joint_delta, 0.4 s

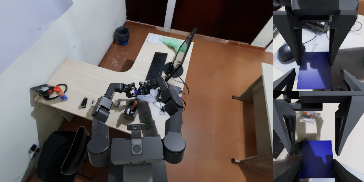R joints -67 13 53 -31 -24 79 10, 569 -45 134, -4 77 -64, 100 5 0, 49. L joints 58 -9 -41 39 32 -71 -28, 562 -14 135, 4 -83 -56, -100 -5 0, 70. Camera -189 3 1321, 54 -2 -84, -4 -100 -1

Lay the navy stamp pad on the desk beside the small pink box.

R500500500501500500500456 L498496502502500505494501
